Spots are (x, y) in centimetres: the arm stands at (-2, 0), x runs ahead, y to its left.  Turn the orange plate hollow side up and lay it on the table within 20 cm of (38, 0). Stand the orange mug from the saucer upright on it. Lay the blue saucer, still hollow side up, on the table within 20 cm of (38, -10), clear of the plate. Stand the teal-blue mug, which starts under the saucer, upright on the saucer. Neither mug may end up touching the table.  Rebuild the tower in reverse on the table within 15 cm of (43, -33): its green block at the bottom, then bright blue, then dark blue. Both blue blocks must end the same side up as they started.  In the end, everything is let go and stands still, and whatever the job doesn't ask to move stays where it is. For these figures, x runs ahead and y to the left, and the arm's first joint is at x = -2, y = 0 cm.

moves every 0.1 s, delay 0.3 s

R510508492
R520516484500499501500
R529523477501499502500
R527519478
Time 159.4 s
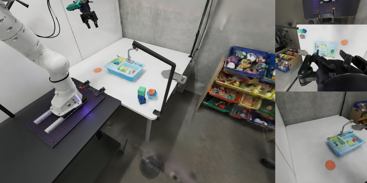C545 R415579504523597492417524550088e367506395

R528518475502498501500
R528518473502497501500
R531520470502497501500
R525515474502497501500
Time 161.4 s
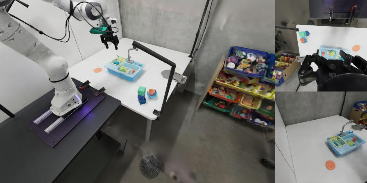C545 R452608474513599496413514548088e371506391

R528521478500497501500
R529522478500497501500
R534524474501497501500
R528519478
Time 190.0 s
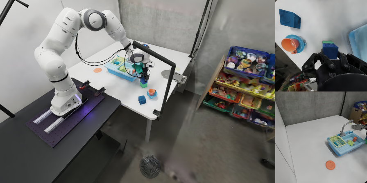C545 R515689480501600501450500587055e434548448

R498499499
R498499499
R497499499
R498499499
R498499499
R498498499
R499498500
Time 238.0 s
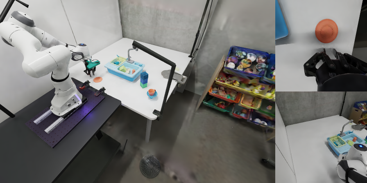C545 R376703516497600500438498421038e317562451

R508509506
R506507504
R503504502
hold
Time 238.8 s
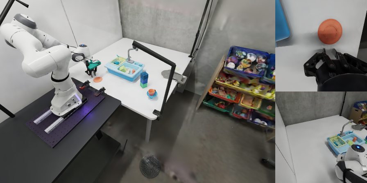C545 R378706518500600500437500422038e317566453

R499497498
R499497498
R499497498
R499497498
R499497498
R499497499
R499497499
R499498499
R499498498
R500498498
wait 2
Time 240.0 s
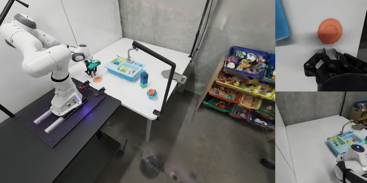C545 R378706518500600500437500422038e317565453

hold
hold
hold
R503504498
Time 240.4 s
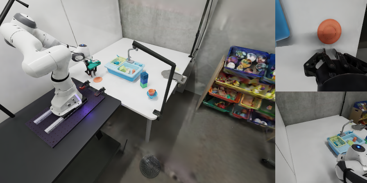C545 R378705518500600500437500422038e317565453

R506507496
R509508494
R511509493
R512509493
R513509493
R516508493502500501500
R518508493
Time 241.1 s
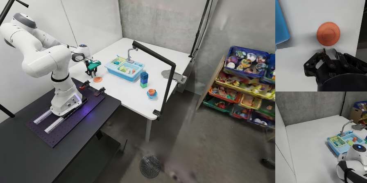C545 R380705516501600499437500423038e317565453

R521508493502501501500
R522507494
R522507494502501501500
R522507494502502501500
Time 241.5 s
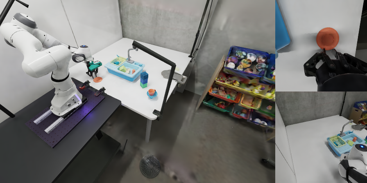C545 R383706512501600499436500423038e317565453

R523507494502502501500
R523506493
R523506493502501502500
R523506493
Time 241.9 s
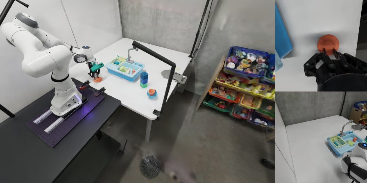C545 R389706509502600498434500425038e319565455

R523506493502501502500
R522506493502501502500
R522506492502502502500
R521506492502501502500
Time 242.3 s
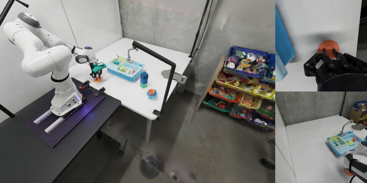C545 R395706505502600498432500427038e321565457

R521506492502501502500
R522506492502501502500
R522506492502501502500
R522506493502501502500
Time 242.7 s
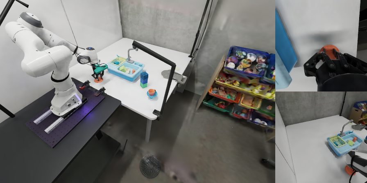C545 R401706502502600498430500428038e323565459

R521506494502501502500
R519507495502501503500
R517507497502500503500
R512507500502499502500
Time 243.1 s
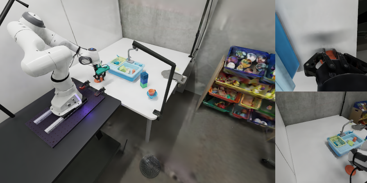C545 R406706497502600498428500430038e325565461

R511506501503499502500
R510506501503499502500
R511506500502500502500
R513506500
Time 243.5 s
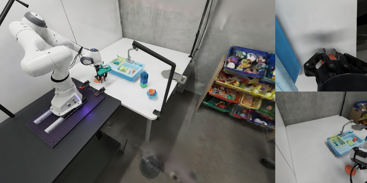C545 R410706495502600498427500431038e327565462

R513506501502500502500
R510506502502499502500
R508506504503499502500
R506506505503498502500
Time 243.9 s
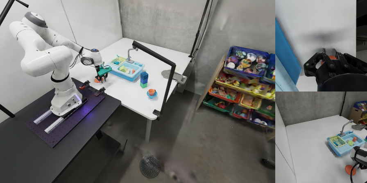C545 R412706493502600498427500432038e327565463

R505506505503498502500
R505506505502498502500
R505506505502499502500
R505506505
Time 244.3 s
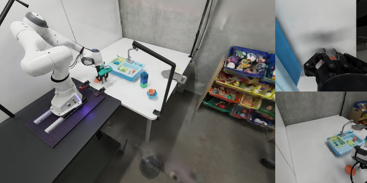C545 R413706493502600498426500432038e328566464

R504505505
R503504505
R501502505
R500501503
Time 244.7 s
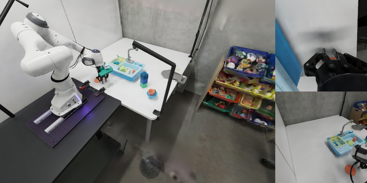C545 R414707493500600500427500432038e328567464

hold
hold
hold
hold
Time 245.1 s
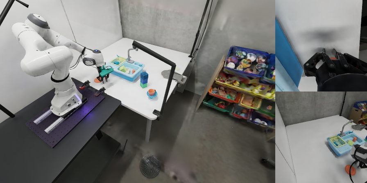C545 R414707494500600500427500431038e328568465

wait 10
R492486504502499502500
R485472508503497504500
R472472516505496506500
R460476521506494507500
R452484523506493508500
R462490515504493506500
R463493516504493506500
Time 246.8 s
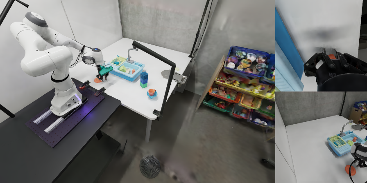C545 R412703498498600504428501431038e327565463

R462496518505494506500
R457497523506493507500
R465498520506494506500
R465501521506494506500
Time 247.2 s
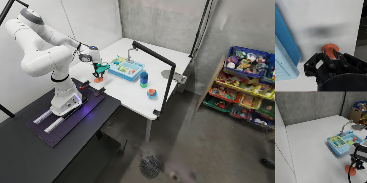C545 R401701504492599507431500428038e326560460

R468504520506494505500
R468506520505494505500
R471506518505494505500
R474505516504494504500
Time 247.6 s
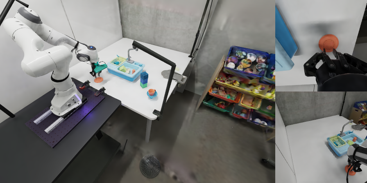C545 R391701509486598512434500425038e325558458

R482503512504495503500
R488506509503496502500
R491509506502497502500
R493511504502497501500
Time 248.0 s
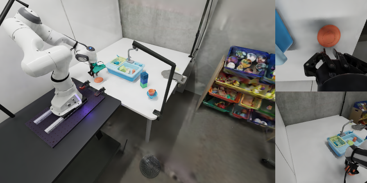C545 R384702513482597515436500423038e324558458

R496511504501497501500
R498513504501497500500
R500514504
R501516504
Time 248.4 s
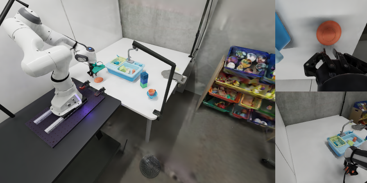C545 R382703514480597516437500423038e324558458

R501515504
R501513504
R501510504
R501508504
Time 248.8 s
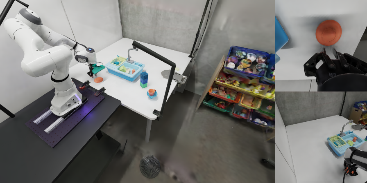C545 R381705514480597516437500422038e324559458

R500507504
R501506503
R501505502
R501503501
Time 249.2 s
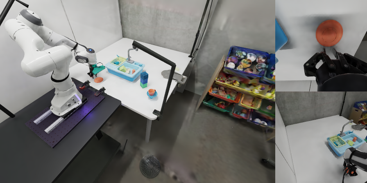C545 R382706515480597516438500422038e324561459

hold
hold
hold
R502499499
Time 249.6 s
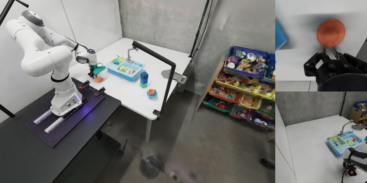C545 R382708515480597516439500421038e325562460

R505498497
R507497495
R510495494
R515496491
R519496488500502500500
R522496485500503500500
R524495483500504500500
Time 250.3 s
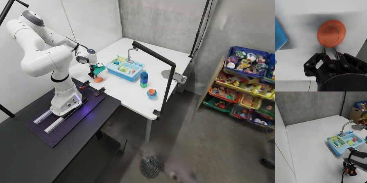C545 R383708515480597516439501421038e325562460

R525496481499504500500
R525496479499504500500
R524497479499504501500
R524497479499504501500
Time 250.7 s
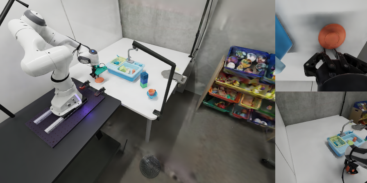C545 R388708514481597518437501422038e328562462

R524498479499503501500
R524498478499503500500
R524499477499503500500
R524499477499503499500
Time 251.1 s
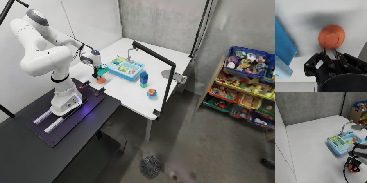C545 R395707510481596518434501425038e330562464

R524498476498503499500
R524498476498503500500
R518498480
R517498481499502500500
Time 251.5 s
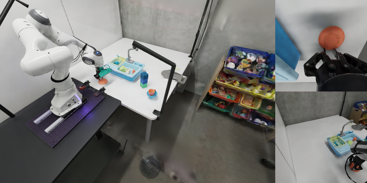C545 R401707507481596519432501427038e333562466

R515499482499502500500
R514499482
R511499484
R511499484498502499500
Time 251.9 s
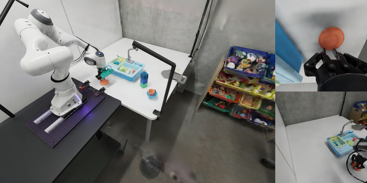C545 R406707503481596520430501429038e335562468

R510500485
R511500484
R512499484
R513499483499502500500
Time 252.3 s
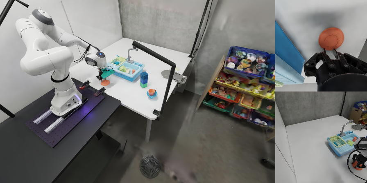C545 R409706502482596520429501430038e337562469

R511499485
R508500486
R505500488
R504499489
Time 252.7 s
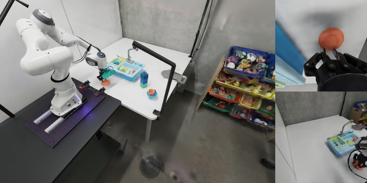C545 R411706500482596520428501431038e337563469

R500500500500500500500
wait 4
Re500500500
Re500499500
hold
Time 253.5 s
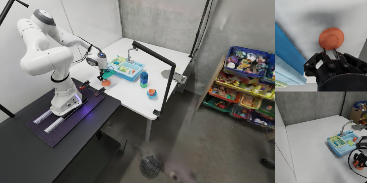C545 R411706500482596521427501431038e338563470

R503500493498501500500
R506500488497501499500
R513500482497502499500
R519500477497502500500
R524501473497503500500
R525499471498503501500
R526500470498503501500
R525501470498502501500
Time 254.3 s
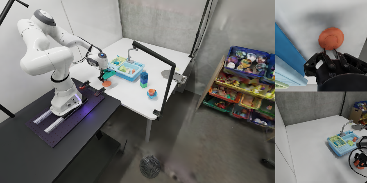C545 R414706498483596521426501432038e339564471

R524500471e513508509
R523499471498502501500e511509508
R523499471
R522498471498502500500
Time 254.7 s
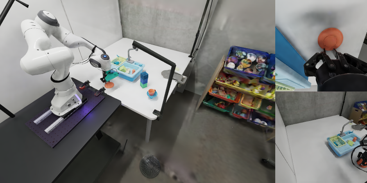C545 R422706492483596521424501435038e343566473

R522498471499502500500
R521498471499503501500
R520498473499503501500e511512507
R517498475499503501500e508513506
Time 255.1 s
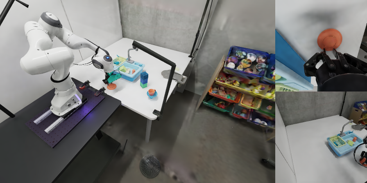C545 R429706485484597520423501436038e346569475

R515500478
R509502484
R507502487
R506500487e499513502
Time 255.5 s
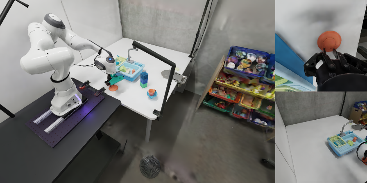C545 R435706479484597520422500438038e349572477

R507500486500502501500e499514502
R508500484
R508501484
R507501485
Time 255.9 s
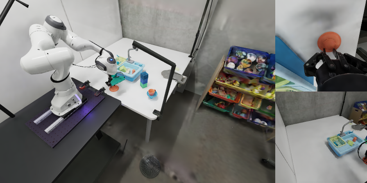C545 R437706477484597520421500438038e349575478

R504501488e499510501
R502501489e499508500
R501501491
R501501491
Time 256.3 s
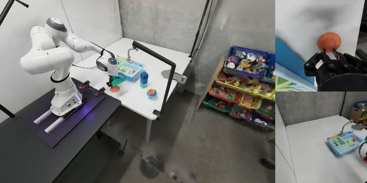C545 R439706475484596521421500439038e349578479

R500500500500500500500
hold
hold
hold
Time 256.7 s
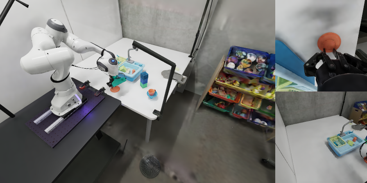C545 R440706474483596521421500439038e349580479

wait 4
R498495503
R496491506
R491492512
R487493516e480498491
R485494519499501500500e478499490
R487494516
R490497514499503500500
R494500511499504500500
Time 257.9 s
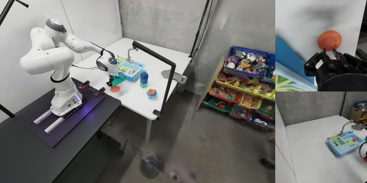C545 R439705476483596521422500437038e348580478

R496501510499504500500
R497503509499504500500
R497505507499504500500
R497508506499504500500
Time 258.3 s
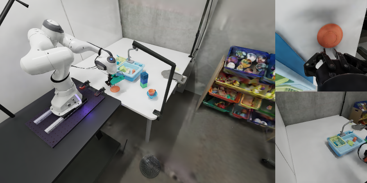C545 R436705479483596521423500437038e344581476

R497508504499503500500
R498506503499503500500
R499503503499503499500
R499501504499504499500
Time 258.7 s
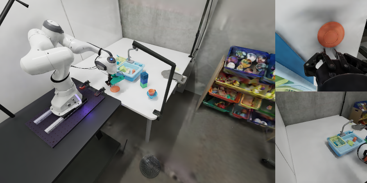C545 R435707481483596521422500437038e343582476

R499500504500504500500
R498500504500504500500
R498500504
R498499503
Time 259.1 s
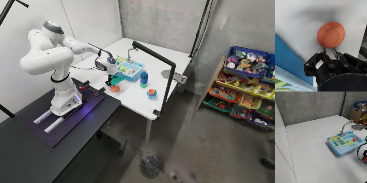C545 R435708481483596520422500437038e343583476

R498499503
R497499502
R497499502
R497499502
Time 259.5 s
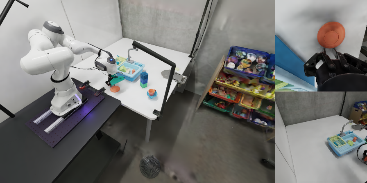C545 R435708481484597520421500439038e343583476

R497499501
R497499501
R498499500
hold
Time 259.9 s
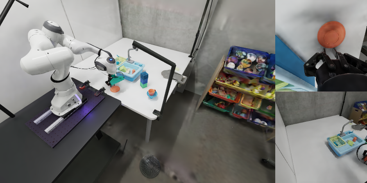C545 R435708481484597520420500440038e343582476

hold
hold
hold
hold
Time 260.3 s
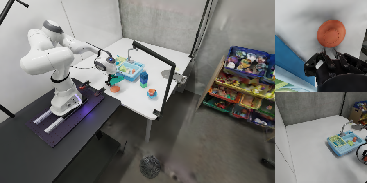C545 R435708482484596521420500440038e343582476

R500500498
R500502498
R500502498
R500503499
R502503497
R503504495
R504504493
R506504492
R509502489
R512503486499500499500
R516504482
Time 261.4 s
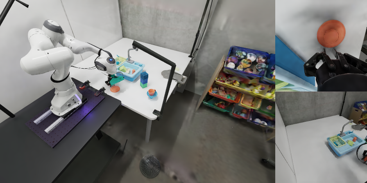C545 R435708482484596521420500441038e344581477

R518506480499500499500
R521506477499501500500
R523503475
R524504473499501500500
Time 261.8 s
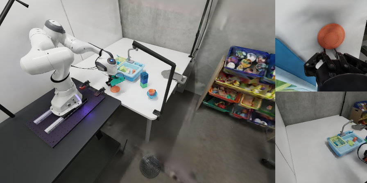C545 R437708479484596522418500443038e346581478

R523505473
R522506473499500500500
R522503473
R523505472498500499500
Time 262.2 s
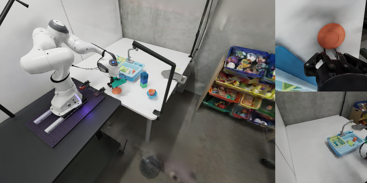C545 R443708474485596523416500446038e352581480

R523506471497499499500
R523507471497499499500e519520505
R524509470496499498500e520521505
R524510469496499498500e521521504
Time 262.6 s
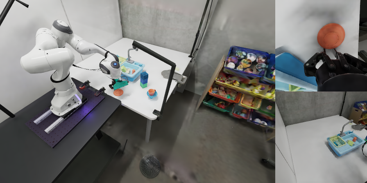C545 R448708468486596524414500450038e357583481

R526512466495499498500
R527510465495499498500
R526512466495499499500
R525509466494499499500
